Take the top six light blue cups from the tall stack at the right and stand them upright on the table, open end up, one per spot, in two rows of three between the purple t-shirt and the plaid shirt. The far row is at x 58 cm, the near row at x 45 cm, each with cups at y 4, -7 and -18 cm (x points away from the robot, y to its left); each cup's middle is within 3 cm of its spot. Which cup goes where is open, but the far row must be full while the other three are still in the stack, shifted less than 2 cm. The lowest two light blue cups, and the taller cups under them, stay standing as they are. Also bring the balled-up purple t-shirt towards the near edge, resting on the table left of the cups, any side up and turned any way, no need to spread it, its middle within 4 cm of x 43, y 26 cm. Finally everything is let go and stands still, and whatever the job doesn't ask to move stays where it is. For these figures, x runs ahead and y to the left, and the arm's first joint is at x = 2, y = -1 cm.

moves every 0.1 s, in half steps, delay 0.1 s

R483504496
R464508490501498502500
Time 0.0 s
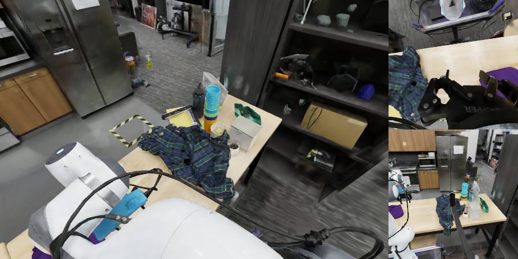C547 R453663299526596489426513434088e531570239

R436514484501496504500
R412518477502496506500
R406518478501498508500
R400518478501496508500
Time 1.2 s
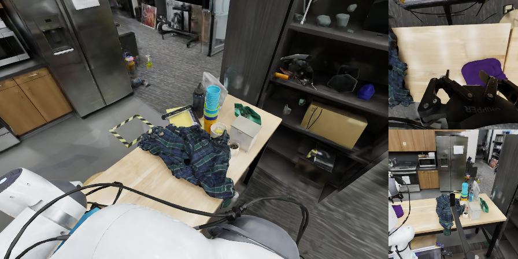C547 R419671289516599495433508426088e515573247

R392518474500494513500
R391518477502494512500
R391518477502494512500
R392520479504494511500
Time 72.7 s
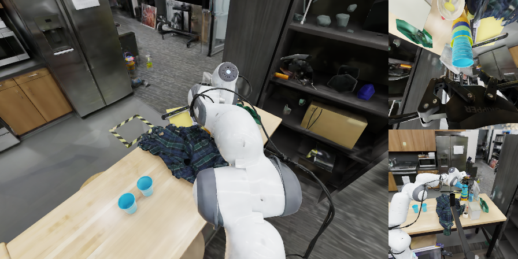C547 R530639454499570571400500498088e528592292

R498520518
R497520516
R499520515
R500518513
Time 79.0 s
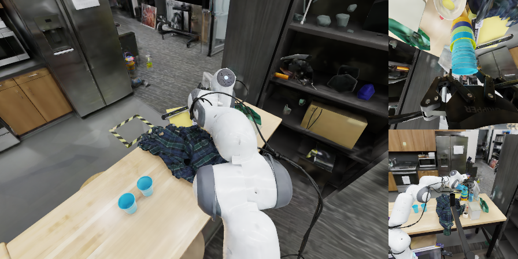C547 R529648459498571571400500497074e529597298

R501396497
R505370496
R506364493
R508368493
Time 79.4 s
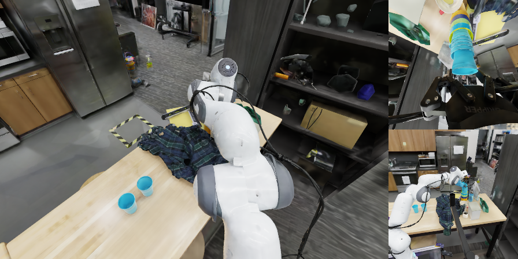C547 R528636460497571571400499496074e529597297

R509410495
R510450498
R511482500499506498490
R511496500499506498490
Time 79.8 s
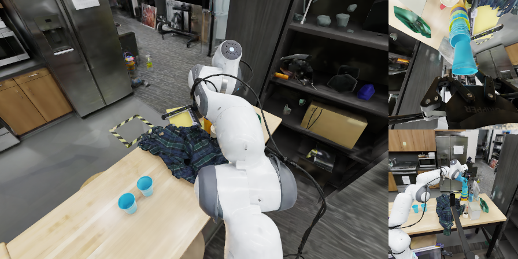C547 R528622459496571571400499495074e529596296

R511496502499506498490
R511496502499506498490
R511494502499506498490
R507494502
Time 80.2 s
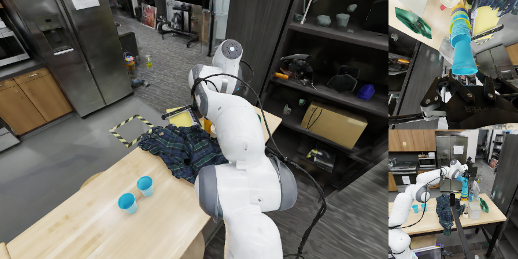C547 R529622459496571570400499496074e530596296

R503496501
hold
hold
hold
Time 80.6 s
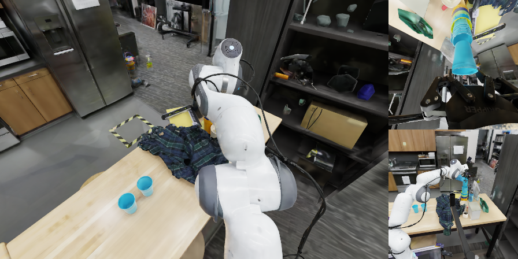C547 R530622459498571570400500498074e530596297

hold
hold
hold
hold
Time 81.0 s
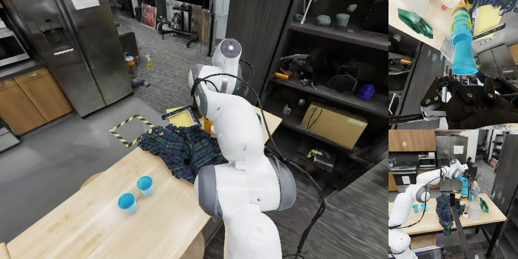C547 R529622459498571570400500498074e529596296

hold
R487500482
R472500466
R455502442
R444502419
R440502403
R458504411
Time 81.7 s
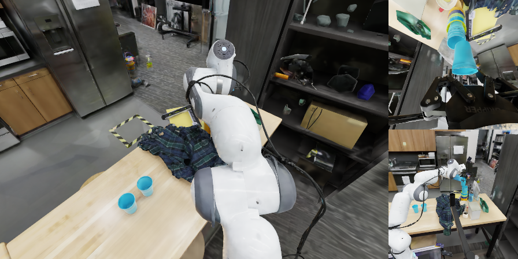C547 R523622455499571571400501498074e527593293

R460510406501502502490
R461514402
R452520394
R456518406
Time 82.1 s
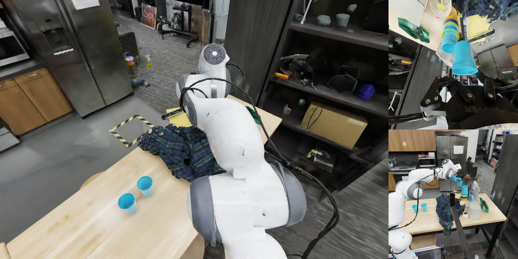C547 R516622446500571571400501499074e525586284

R453520402
R452522401499500503490
R448526396
R455522408
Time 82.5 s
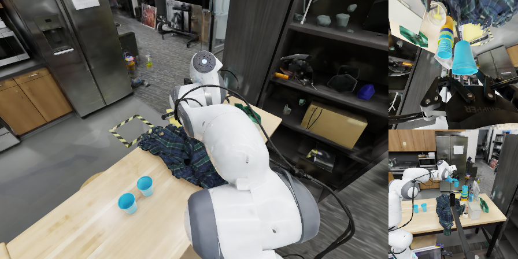C547 R509624437502571570400502501074e525580276

R451522405
R451524403501500504490
R446526396
R451522410
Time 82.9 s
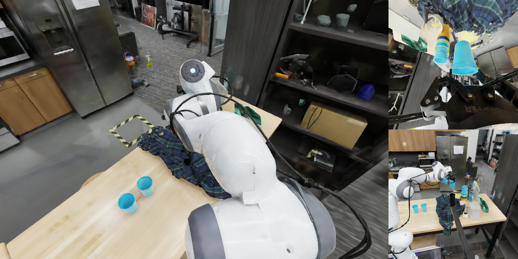C547 R502627427503572570400502502074e525577269

R450522408502498506490
R449522406502498506490
R443526400
R449522410501496504490
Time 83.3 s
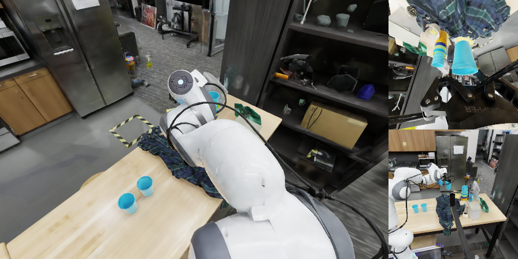C547 R495629418504571570400502504074e527574262

R445522405501496504490
R442522404
R438524397
R448522408
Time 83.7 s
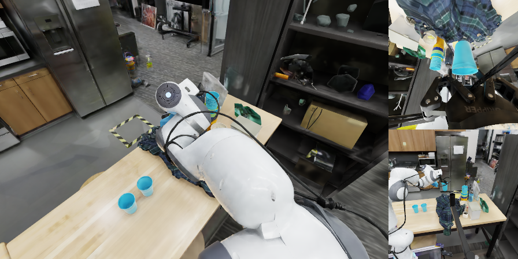C547 R488632409505570571400502505074e528572257

R449522406499498503490
R450522401
R445526395
R452522407
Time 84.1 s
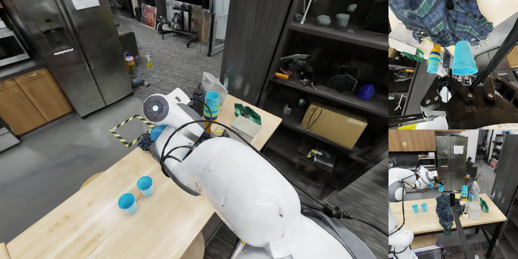C547 R480635399504570571400501505074e530571252

R453522404498500501490
R453522404
R449526398
R457522409
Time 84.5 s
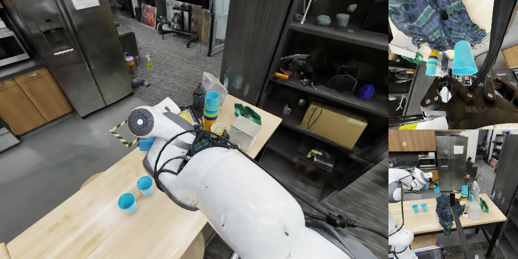C547 R472638390505570571400500506074e531571248

R457522407498500501490
R456522406
R449526399
R458522411
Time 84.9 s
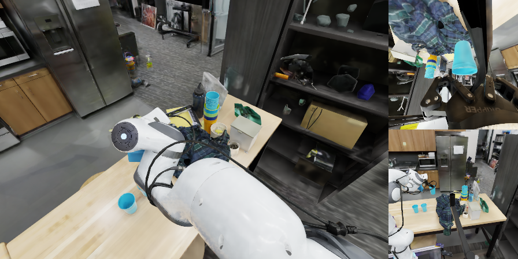C547 R464641380505571571400500507074e531570244

R459524409499500498490
R459524409
R454526402
R461522414
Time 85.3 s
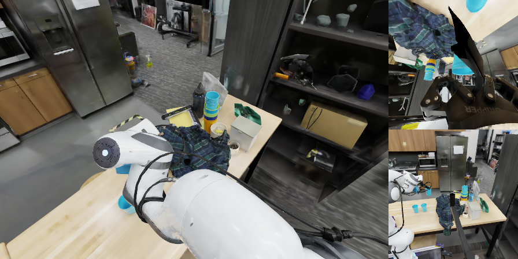C547 R457643370506571570400500509074e531570242

R462522412500500500490
R462524412
R455526404
R464522415
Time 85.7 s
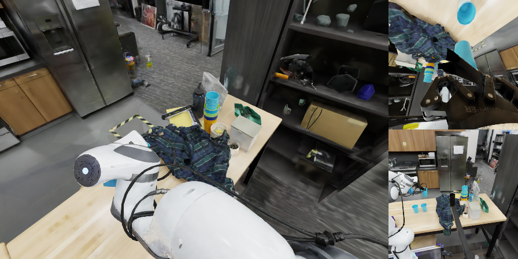C547 R449646360506571570400499510074e530570240

R464524415
R464524415501500497490
R459526409
R465524419
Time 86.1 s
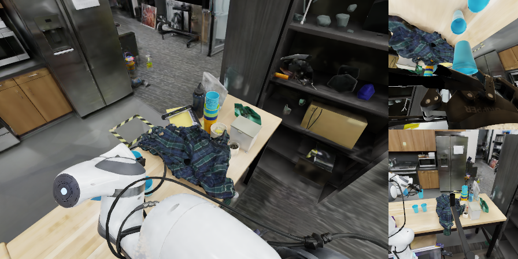C547 R443648352506571570401499510074e530570238

R461526419
R461528419
R454534413499500496490
R461532425
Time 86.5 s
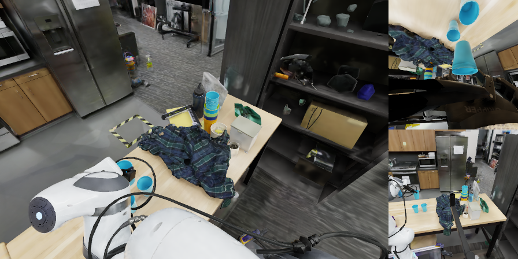C547 R435651341507570571401499511074e528570237

R457534424
R452534424
R444536419
R452532430
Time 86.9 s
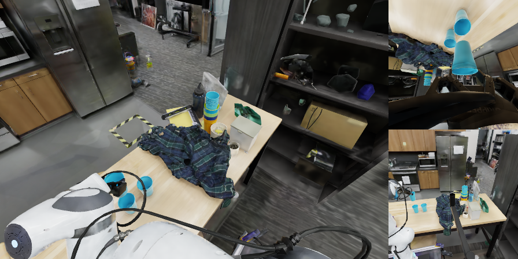C547 R429654331508570571401499512074e526570237

R451540433
R452550435497500497490
R450558429
R456552440
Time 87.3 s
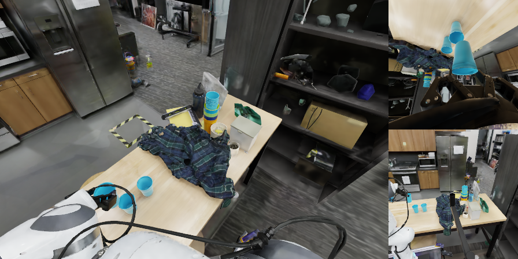C547 R422659322508570571401499512074e522571239

R461562446
R465572453
R465586453
R472576459
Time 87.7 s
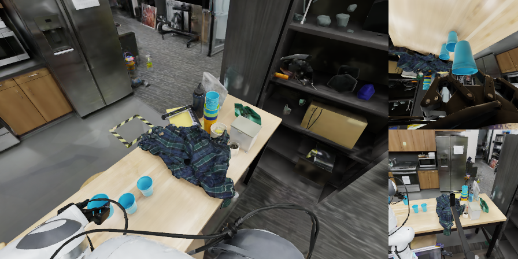C547 R417667315508570571401499513074e517572242

R477582466
R482586475
R487596477
R490582478
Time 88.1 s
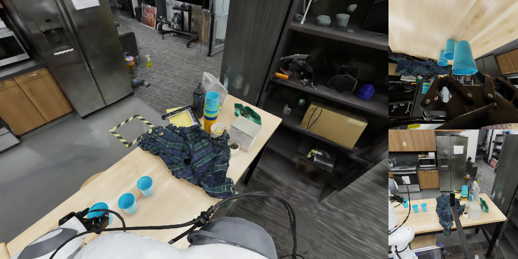C547 R414678312509570571401499513074e511574246

R490586480
R491580482
R491576482
R491572482
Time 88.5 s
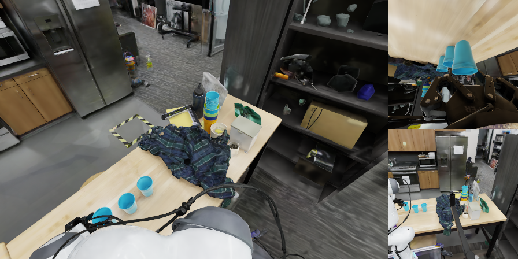C547 R414689311510569571401500514074e505576251

R491562482496496500490
R492544484494496502490
R492536484494496502490
R492532484496494501490
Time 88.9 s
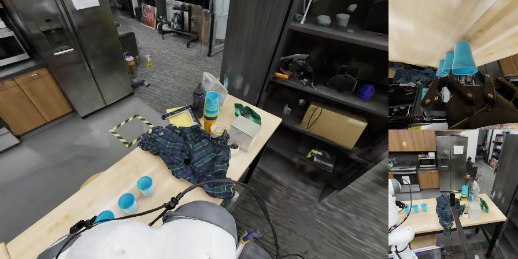C547 R413697311511569571401500515074e501579254

R494530483496494500490
R494532483496494500490
R496532482494494500490
R494532483494494500490
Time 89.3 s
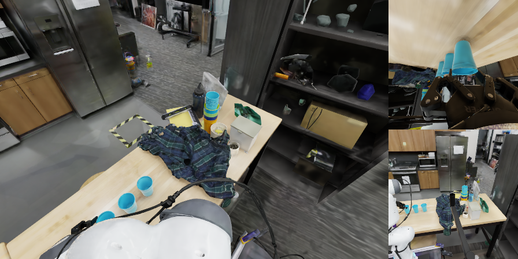C547 R413700311511569572401500515074e499580255

R496532482494494500490
R496526482496494500490
R495520481496494500490
R493514481496494500490
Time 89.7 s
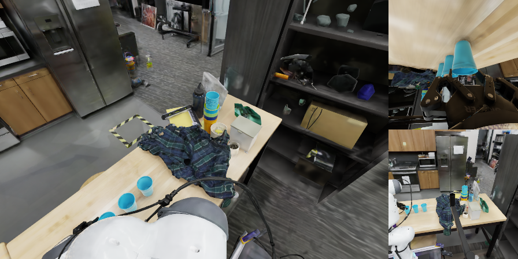C547 R413702311511569571401500515074e498581256

R493510481496496501490
R496510482496496501490
R497510482496496500490
R498510484496496500490
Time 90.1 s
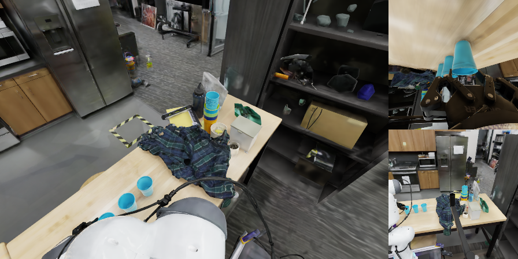C547 R413703311510569571401500514074e498581257

R502508489
R504506494
R505504496
R505504496
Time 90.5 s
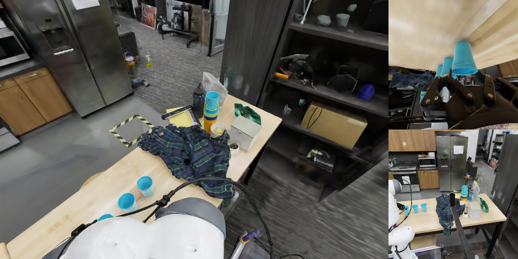C547 R412703310509570571401500513074e497581257

R505504496497498499515
R505504496497498499514
R507504495497498499515
R506500500499500498507
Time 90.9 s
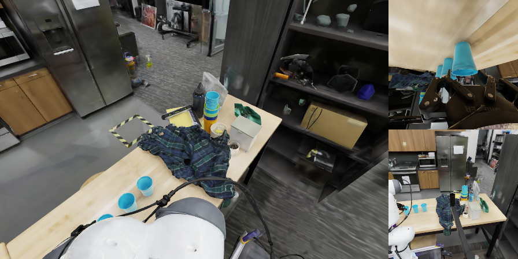C547 R412704309509571570401500513085e497581257

R505494502
R501492504
R501492504
R501492502
R501492502
R501492502
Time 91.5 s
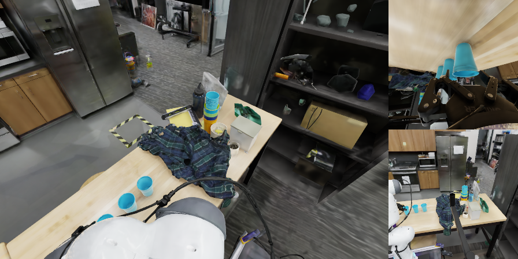C547 R412705309509571570401500512088e497581257

R503494501
R503474501
R503454501
R507416508
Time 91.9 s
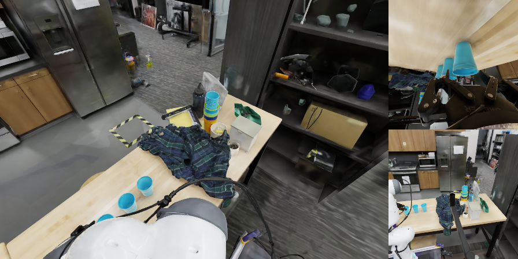C547 R412703309509571570401500512088e499580256

R514386514
R534386540
R556398562502498499500
R573438575
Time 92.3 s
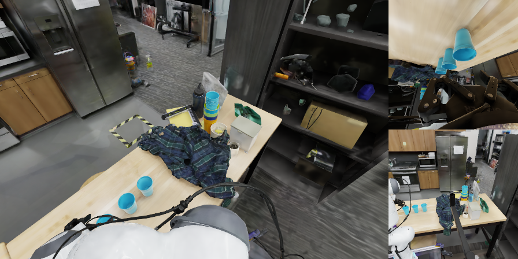C547 R413688313509571570401500513088e506576251

R578474577
R576498572498496501500
R556508552498494501500
R551506551501492502500
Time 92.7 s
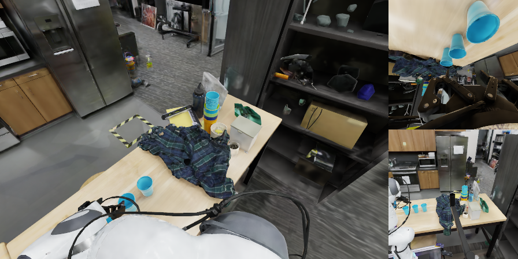C547 R424682325510571570401501514088e514573248

R549504556501492502500
R555502567503490501500
R547500557503492501500
R550498558503492501500
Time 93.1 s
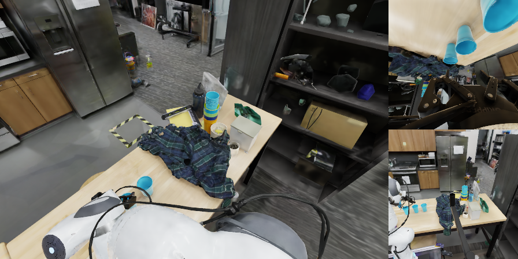C547 R432682334509571570401501512088e517572248

R550496558503492501500
R554494565503490501500
R546496553502492499500
R546490555500492500500
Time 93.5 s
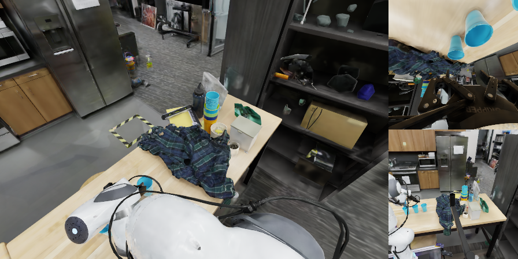C547 R438681342507571570401500510088e519572248

R546484555500492500500
R551476562503490501500
R543480552503492501500
R545476551502492499500
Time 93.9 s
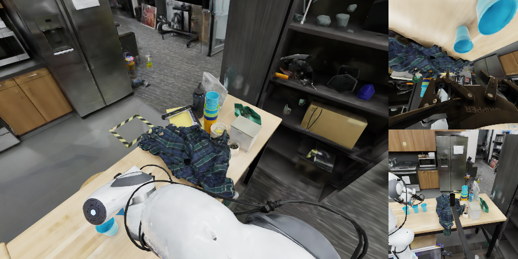C547 R446678353506571570400500509088e522571248

R544472550502490499500
R547464557502490499500
R539470547502492499500
R549456561500492500500
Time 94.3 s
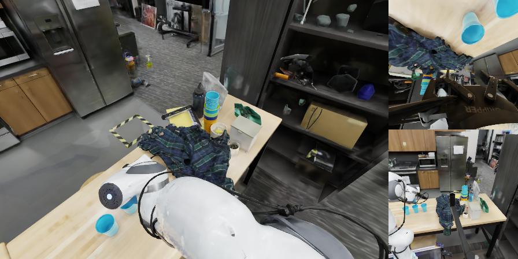C547 R454673361504571570400500506088e525571248

R556442575500492500500
R568426594500490500500
R576418606500490500500
R578416610500492500500
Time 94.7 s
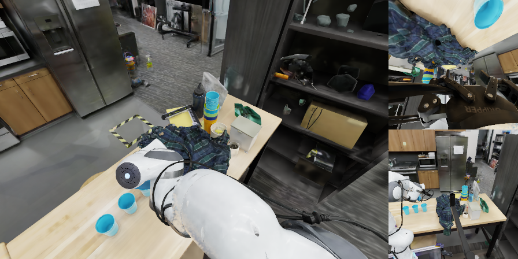C547 R463663372502571571400500503088e529570247

R573420609500492500500
R563434598500492500500
R553450589499492498500
R544464584499494498500
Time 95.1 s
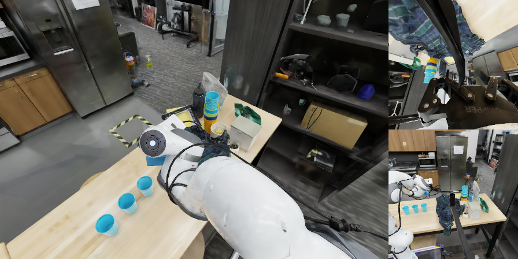C547 R476650386500571571400499500088e532570247

R527482567
R527490571
R532496578
R540496590
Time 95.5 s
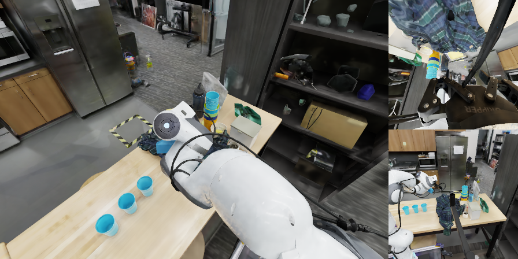C547 R484643394499571570400499499088e532571249

R532500580
R536506583
R537512587
R544514594
